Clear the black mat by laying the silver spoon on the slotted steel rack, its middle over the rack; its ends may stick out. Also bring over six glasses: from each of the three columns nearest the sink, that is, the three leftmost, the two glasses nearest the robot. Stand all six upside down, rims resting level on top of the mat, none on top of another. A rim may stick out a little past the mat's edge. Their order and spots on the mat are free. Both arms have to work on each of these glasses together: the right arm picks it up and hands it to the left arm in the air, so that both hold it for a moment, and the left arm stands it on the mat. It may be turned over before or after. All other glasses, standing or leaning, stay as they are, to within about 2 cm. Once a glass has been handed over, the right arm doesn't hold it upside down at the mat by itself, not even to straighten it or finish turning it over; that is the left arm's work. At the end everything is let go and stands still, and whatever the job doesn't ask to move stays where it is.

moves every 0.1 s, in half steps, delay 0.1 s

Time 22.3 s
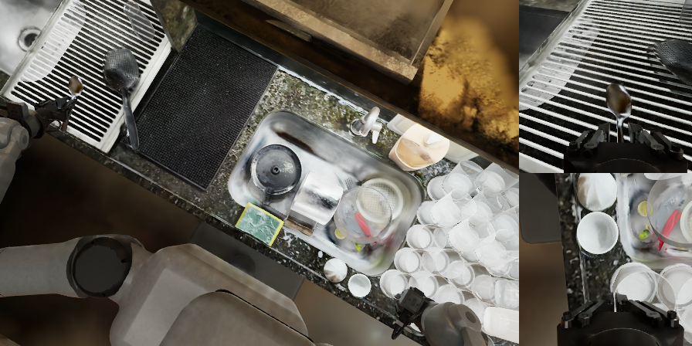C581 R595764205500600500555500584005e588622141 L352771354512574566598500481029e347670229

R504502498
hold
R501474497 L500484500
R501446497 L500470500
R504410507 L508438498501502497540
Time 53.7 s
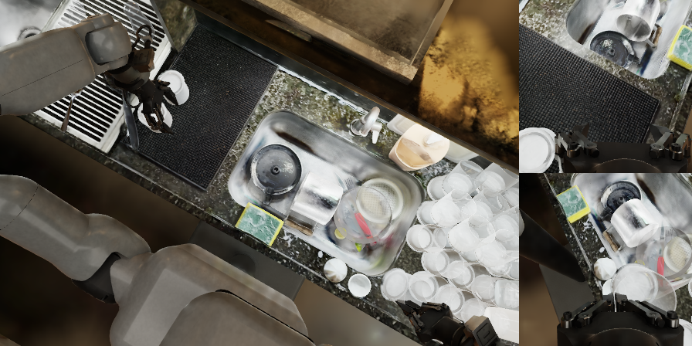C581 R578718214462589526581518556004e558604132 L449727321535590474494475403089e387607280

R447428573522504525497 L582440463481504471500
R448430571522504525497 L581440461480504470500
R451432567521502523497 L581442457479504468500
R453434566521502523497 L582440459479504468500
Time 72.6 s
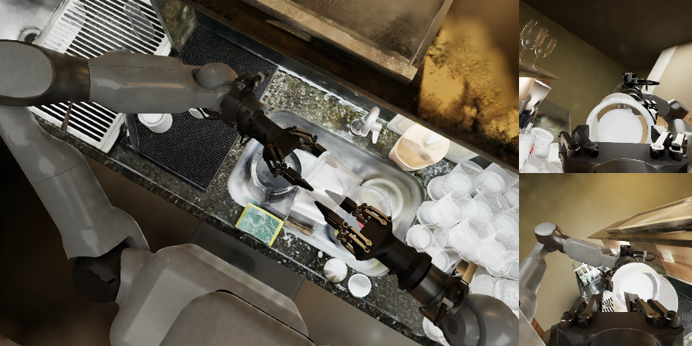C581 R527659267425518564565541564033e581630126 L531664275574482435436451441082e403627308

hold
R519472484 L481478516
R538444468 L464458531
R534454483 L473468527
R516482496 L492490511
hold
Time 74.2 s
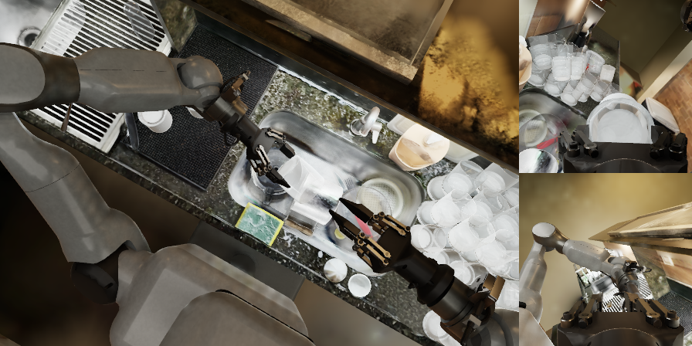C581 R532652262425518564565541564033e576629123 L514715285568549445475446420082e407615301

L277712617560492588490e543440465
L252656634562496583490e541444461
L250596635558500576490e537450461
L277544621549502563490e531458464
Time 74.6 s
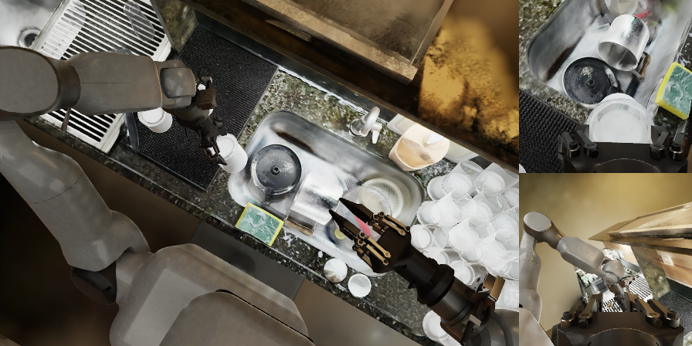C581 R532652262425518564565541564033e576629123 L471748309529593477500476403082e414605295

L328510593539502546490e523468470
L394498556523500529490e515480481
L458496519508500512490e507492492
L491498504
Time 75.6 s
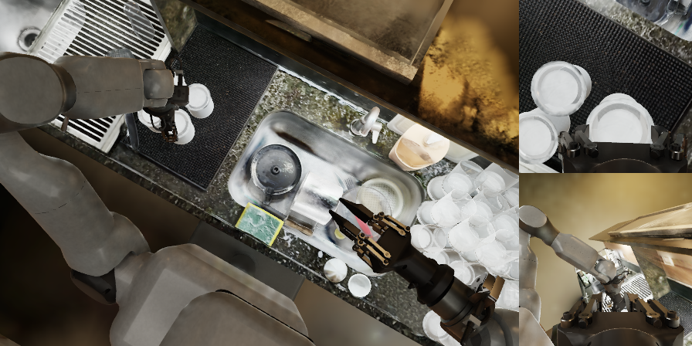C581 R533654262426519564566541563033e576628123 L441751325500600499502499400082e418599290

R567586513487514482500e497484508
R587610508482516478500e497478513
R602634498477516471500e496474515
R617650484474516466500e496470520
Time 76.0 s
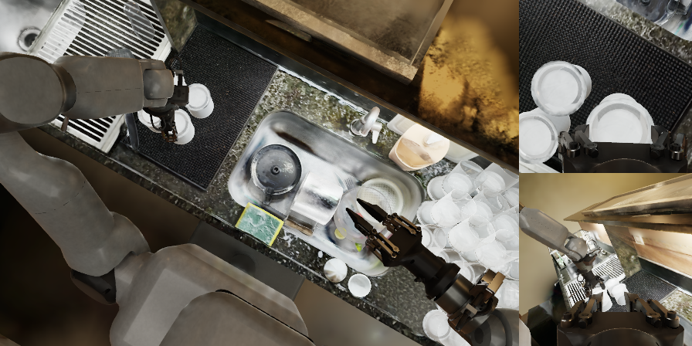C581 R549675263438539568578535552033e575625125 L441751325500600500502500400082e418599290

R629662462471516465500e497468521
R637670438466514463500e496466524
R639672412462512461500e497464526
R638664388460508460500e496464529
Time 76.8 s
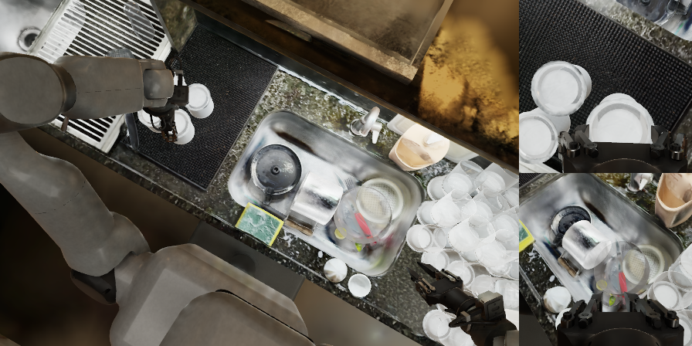C581 R599735226479590539593507535033e574613134 L441751325500600500502500400082e418599290

R593574333458492474500e500474531
R578554344462490479500e502478530
R562538361469490482500e500480527
R549524384473492487500e500484522
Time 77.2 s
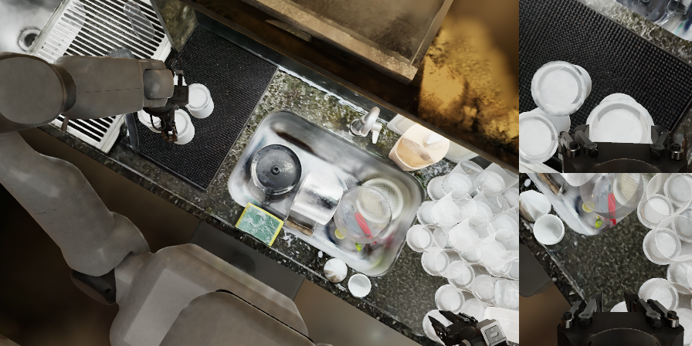C581 R617749194494599512591500541033e574608139 L441751325500600500502500400082e418599290

R535514413480494492500e502488517
R521506449488496495500e501492511
R511502477e500496504
R504500494
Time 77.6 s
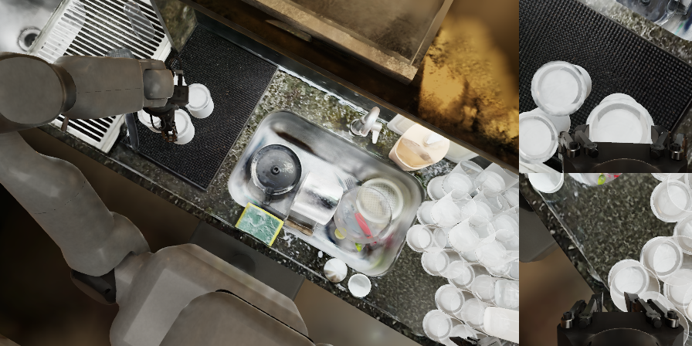C581 R623751179500600500590500544033e574606142 L441751325500600500502500400082e418599290

hold
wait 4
R498512501 L500508500
R494524501 L500516500
R487528502 L501518497
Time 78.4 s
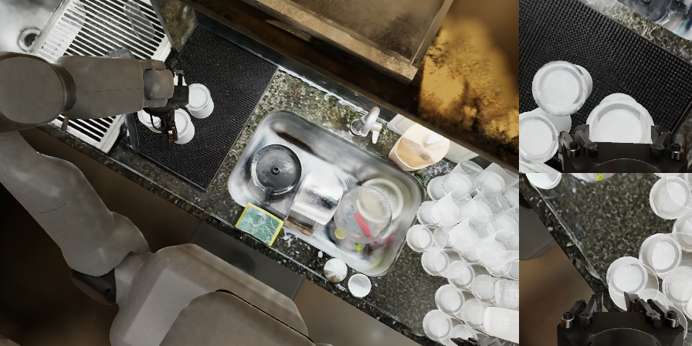C581 R624752179501600500590499544033e574606142 L440752326500600500502500400082e419600291

R489530501 L504518498
R494532501 L502520499
R496528500 L501520497
R496528502 L504518498500500500507
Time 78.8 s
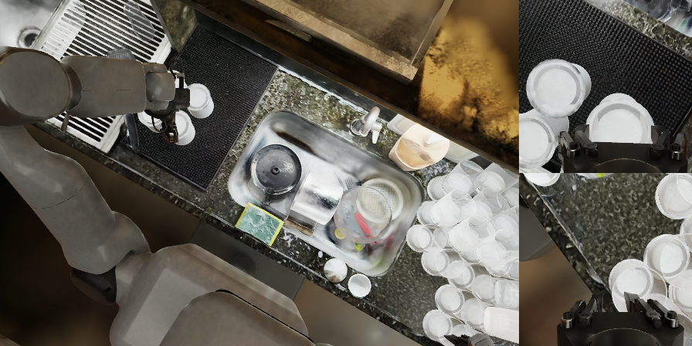C581 R622758179500600500589500545033e578609142 L440755326499600500502500400082e419602293

R500530500 L504518500
R497528499 L504518498
R497520499 L501514497
R498512501 L502512499
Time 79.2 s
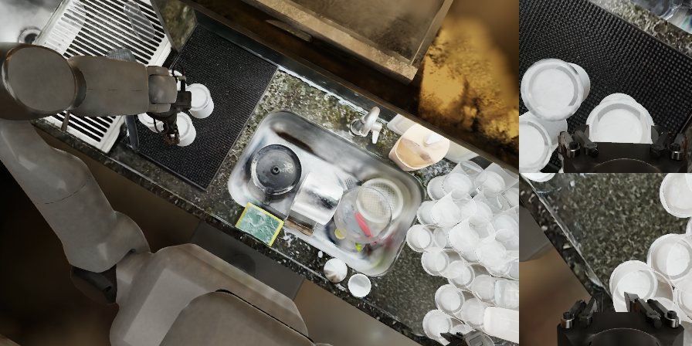C581 R622763179500600500589500545033e581612143 L440759326499600500502500400082e420604296

R500508500 L502508499
R500506500 L504506498
R500504500500500500467 L504504498499500498514
R500502500500500500467 L504502498499500498507
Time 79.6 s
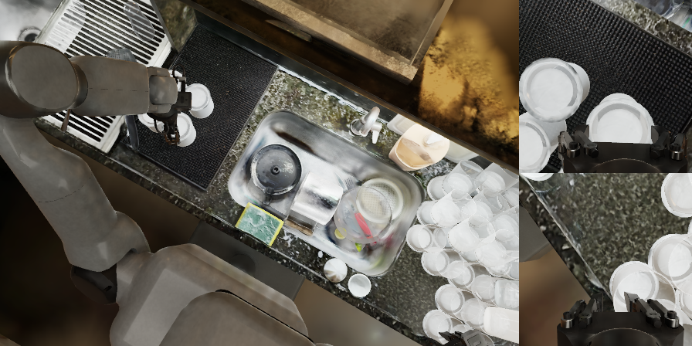C581 R622764179500600500589500545028e582613143 L440760326499600500502500400083e420605296

R499502498500500500478 L502502499500498500505
hold
hold
hold
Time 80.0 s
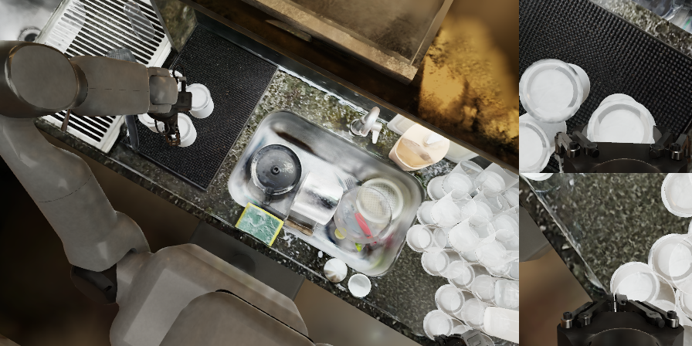C581 R622764179500600500589500545005e581612143 L441760326500600500502500400088e419604296

hold
R500472500 L499486498
R500444500 L499470498
R497408504501500502497 L500450500
R495388512504500503497 L498440501
R481390538512500505497 L516436492494502492500
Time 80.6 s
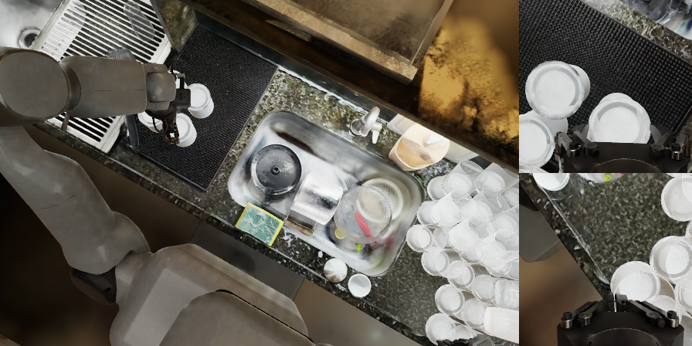C581 R620752179497600500590503544005e574607142 L441753325500600500503500400088e418601292

R461402556519498511497 L531438482489502483500
R444418566521496516497 L549438478486502476500
R441426570522498518497 L561438469481502471500
R438428572525498519497 L569438468479502468500
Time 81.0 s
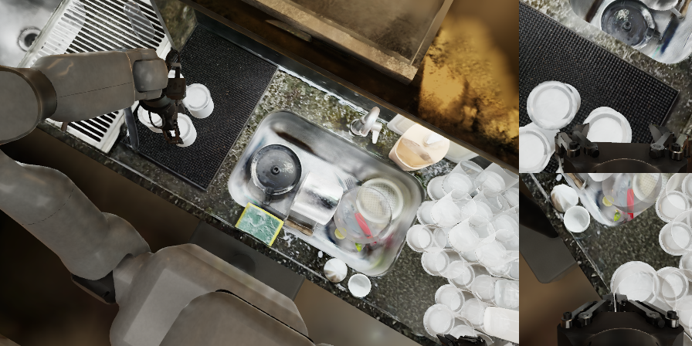C581 R610734189486598511589508546005e563601139 L449741320513599489500489401088e412596284

R437430570525496519497 L571438467481504467500
R437430570522496518497 L568438466481504467500
R436430573522496518497 L568438466479504468500
R433428572525496519497 L569438468479502468500
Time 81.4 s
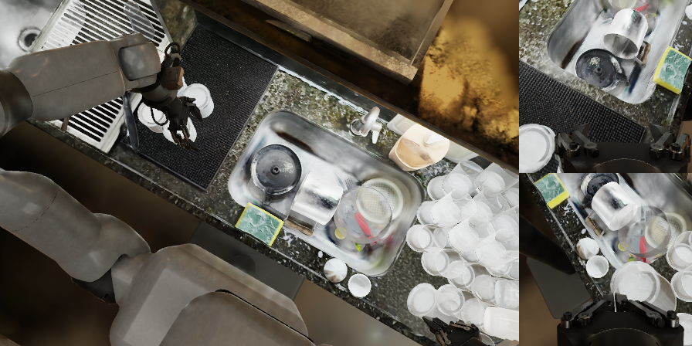C581 R595721203471592526586514548005e557602135 L463728311535590473493474404088e403598281

R432430570525496519497 L571438467479502468500
R432430570523496520497 L569438463479504468500
R432430570523496520497 L569438463479504468500
R432430570523496520497e495508489 L566440462479504468500
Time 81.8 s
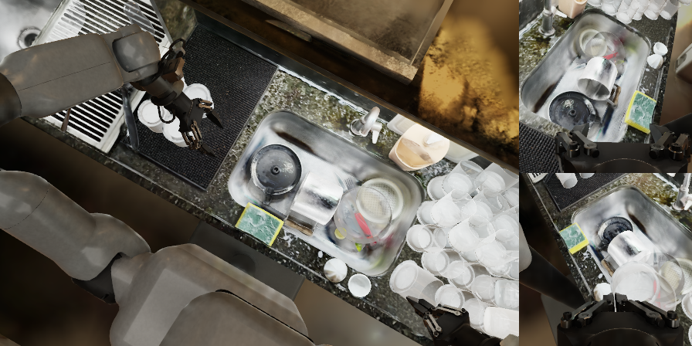C581 R581707217457581540583519552005e554604131 L478715304554574459484462409088e396602282

R429430569524496521497e499508489 L566440462479504468500
R429432567523496520497 L568440461479504468500
R427432568523496520497 L567440460478504469500
R424430567524494521497 L564440459477504467500
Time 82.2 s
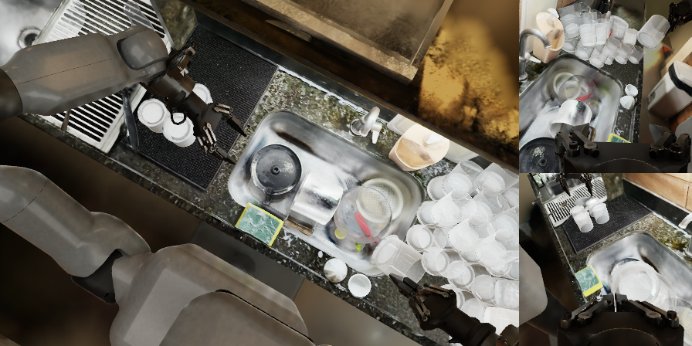C581 R567694231445566551580522556005e555606128 L492703296568552448472453416088e392609286

R427430568524494521497 L565440461478504466500
R429430567524496521497 L566440458478504469500
R426430566524496521497 L565440456478506469500
R426432562523494520497e541542484 L564440454478506469500
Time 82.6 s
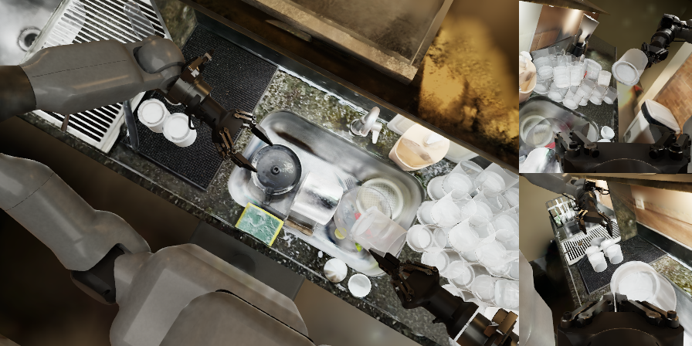C581 R553680245435548559575525561005e559610126 L506690288576526440458449425088e391616294

R427434559523494520497e548544489 L565442456478506469500
R427430559523494520497 L564440454478506469500
R427432559522494521497 L563442455478506469500
R439444548520494517497 L552452461482504473500
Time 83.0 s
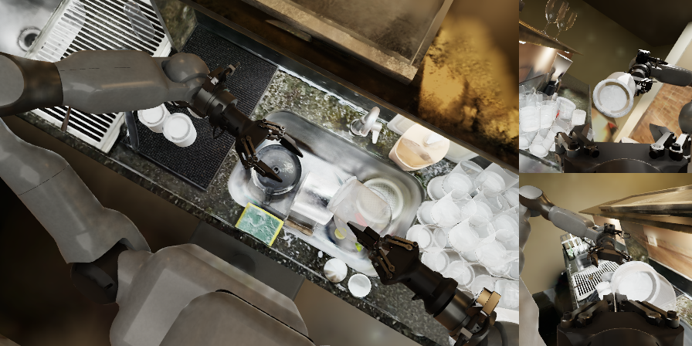C581 R540668257429529564570526566005e567617125 L520677280577498436444449434088e396624302

R446456536516494514497 L542464468486504480500
R470474520509496509497 L522480482491502491500
R487488504 L507496492
R498492501
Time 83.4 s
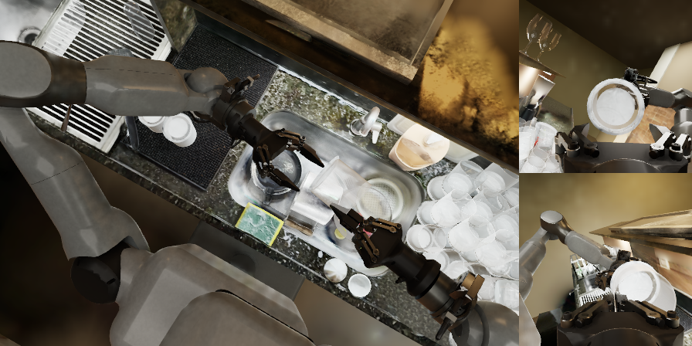C581 R532661263425518564566526570005e575621127 L526670275575483436437450440088e402628308

R498492501
R498492501
R498492501
R500494500
hold
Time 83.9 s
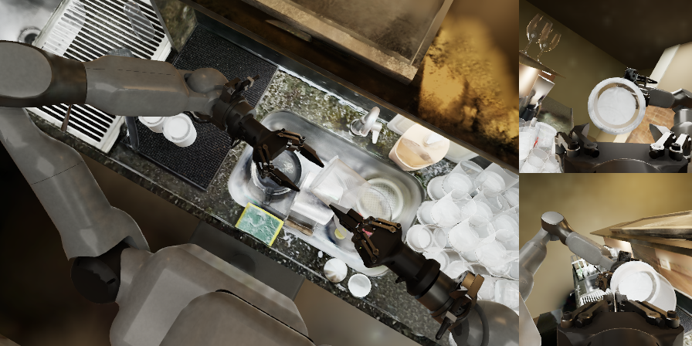C581 R532661264425518564566526570005e575621127 L526670275575483436437450440088e403628308

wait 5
L508494498
L516490496499502498500
L516490496
L511494499
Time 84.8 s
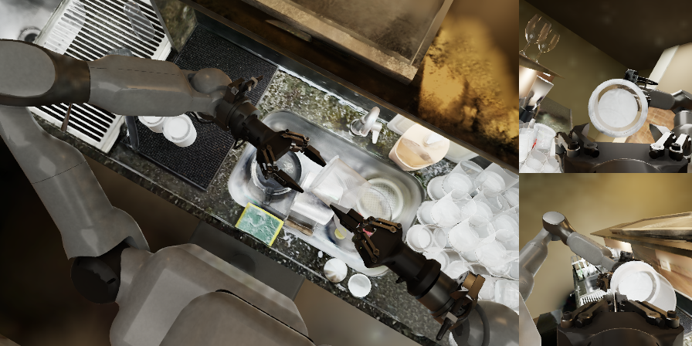C581 R532660264425517564566526570005e575621127 L529669274574482436437450440088e404627308

L520484495
L533474490
L532474488
L525478492
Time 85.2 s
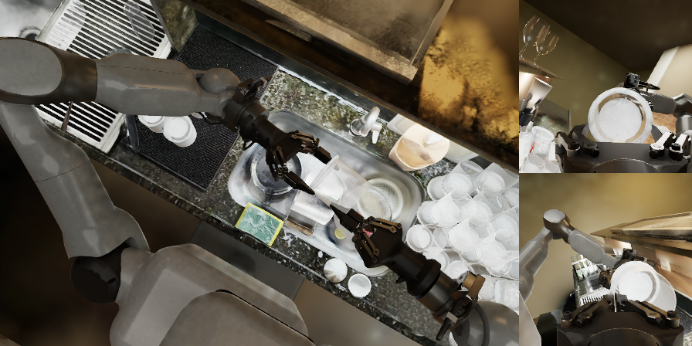C581 R532660264425517564566526570005e575621127 L534665273574482435436450441088e408626309

L512488496502500499460
L502494499502500499460
L501498502500500500460
L501498502500500500460
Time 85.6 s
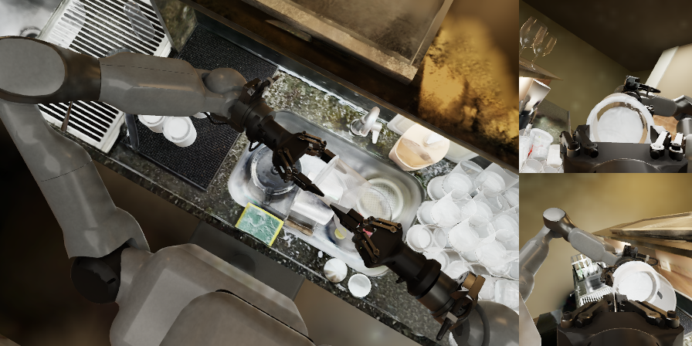C581 R532660264425517564566526570005e575621127 L536664272574482435436451441080e409625309

L501498502502500499460
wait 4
R498502501500500500531
R498502501500500500531
R500502500499500498524
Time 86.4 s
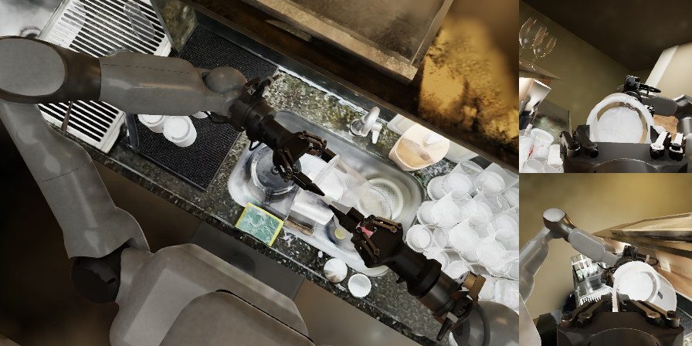C581 R532660264425517564566525571018e575621127 L536664272574482435436451440080e409625309

R500502500499500498507
hold
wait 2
R519472484 L480480514
R538444468 L462460530
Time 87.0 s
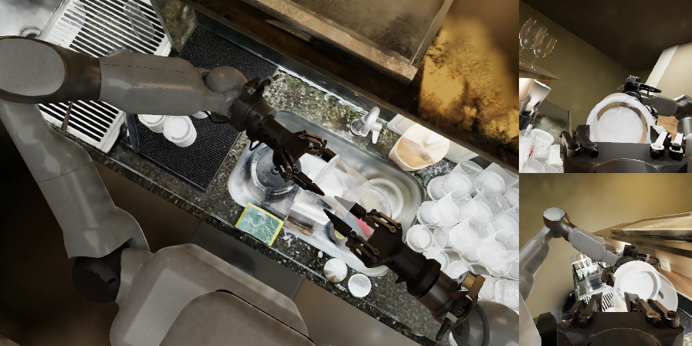C581 R532659263425517563566526571033e574621127 L535663273574482435436451441080e409625309

R536456482 L473470527
R516484496 L492492511
hold
hold
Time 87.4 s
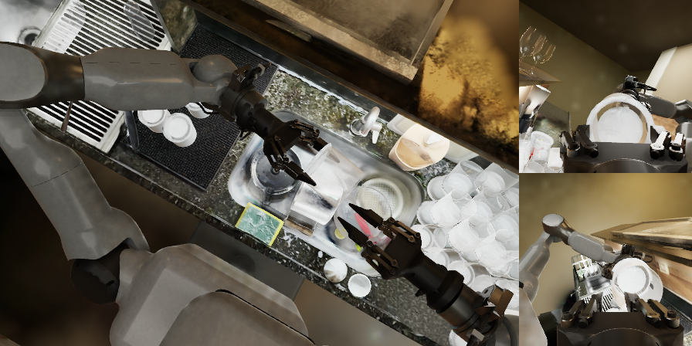C581 R536653260425518564566525570033e570620124 L531658276574482435436451440080e404623306

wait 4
L505530502504498512490e506494499
L516612510513496538490e529478499
L512716528529494571490e564462499
L473798563547492597490e591450494
L405830613563492612490e607444486
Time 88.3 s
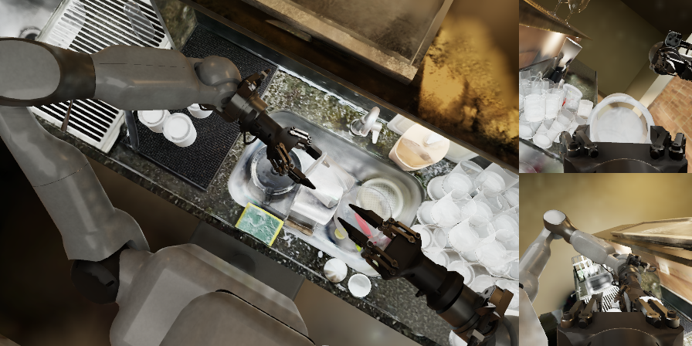C581 R536653260425518564566525570033e570620124 L532691280575521437458441430080e412619306

L423692583539494565490e567468491
L381664616547496566490e568468484
L302688685574498593490e594458473
L357614639551498562490e564474481
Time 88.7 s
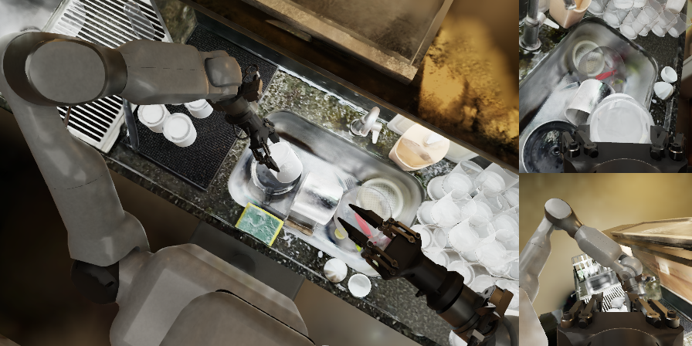C581 R536653260425518564566525570033e570620124 L508739303544581461494460409080e428610303

L366550634546500551490e553480480
L342534658555504560490e563478475
L373510635543504546490e550484479
L454496556517502516490e521494492
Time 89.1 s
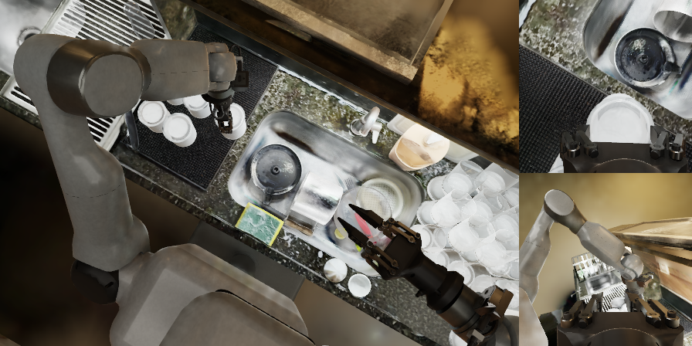C581 R536653260425518564566525570033e570620124 L476752333504600495503495400080e441606299

L490496516504500504490
L498498505
L500498504
L500498504
